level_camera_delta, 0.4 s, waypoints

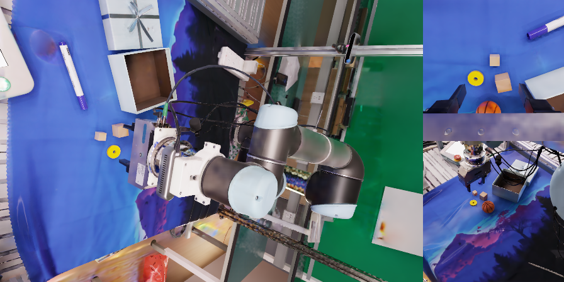R 293 494 -192, 0 100 0, 28 0 96, 79. Camera 579, 75 58 -33, 61 -79 0

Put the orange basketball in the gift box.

R598499459500500500501
